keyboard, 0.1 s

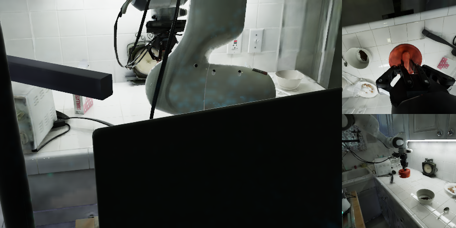R -19 447 1335, 3 100 -2, -100 3 -5, 23. Camera 648, 0 43 90, 100 0 0

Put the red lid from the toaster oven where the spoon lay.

> d9 f9 w3 e3 x23
